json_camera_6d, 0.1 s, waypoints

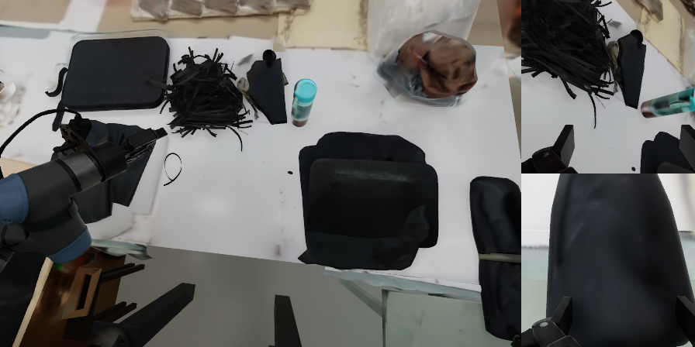R 802 471 694, 10 -39 91, 99 10 -7, 87. L -271 -92 603, 48 -46 75, 71 -30 -64, 88. Camera 870, -4 -22 -97
{"right": {"position": [0.802, 0.471, 0.694], "rotation": [0.062, -0.914, -0.401, 0.993, 0.098, -0.072], "gripper": 0.087}, "left": {"position": [-0.271, -0.092, 0.603], "rotation": [-0.524, -0.832, -0.181, 0.705, -0.305, -0.640], "gripper": 0.088}}

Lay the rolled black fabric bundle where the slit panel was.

{"right": {"position": [0.800, 0.499, 0.690], "rotation": [0.072, -0.915, -0.396, 0.991, 0.111, -0.076], "gripper": 0.087}, "left": {"position": [-0.271, -0.092, 0.602], "rotation": [-0.522, -0.834, -0.180, 0.706, -0.304, -0.640], "gripper": 0.088}}
